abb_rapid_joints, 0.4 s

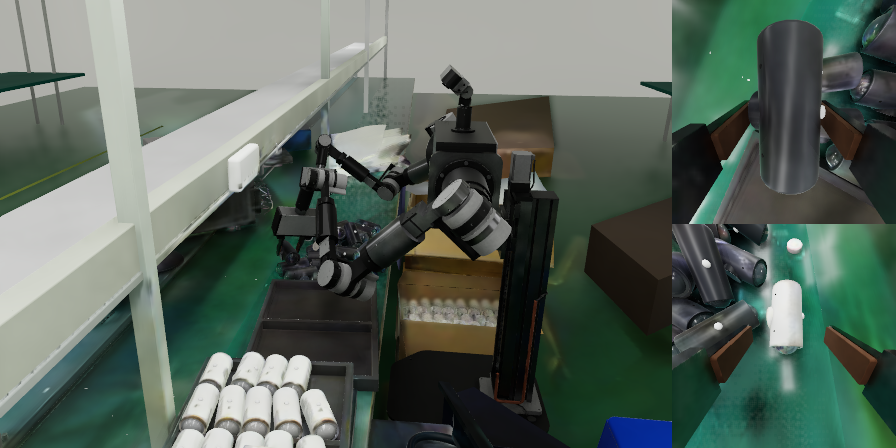R joints 144 -57 -96 -71 71 118 -69, 529 -439 103, 5 59 -81, 100 -9 0, 65. L joints -133 -106 151 -92 -19 106 -11, 532 31 110, 32 -21 -92, -85 -50 -18, 56. Camera 125 1768 854, 13 -93 -34, -99 -14 0
T_ROB_R: MoveAbsJ [144.0,-56.7,-96.2,-70.7,71.4,117.9,-69.4], vmax, fine, tool0;
T_ROB_R: g_MoveTo 65.2;
T_ROB_L: MoveAbsJ [-132.6,-106.4,150.7,-92.5,-19.2,106.1,-10.7], vmax, fine, tool0;
T_ROB_L: g_MoveTo 55.9;

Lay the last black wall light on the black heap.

T_ROB_R: g_MoveTo 64.4;
T_ROB_L: MoveAbsJ [-129.5,-109.6,154.8,-91.0,-15.2,105.4,-16.0], vmax, fine, tool0;
T_ROB_L: g_MoveTo 36.7;
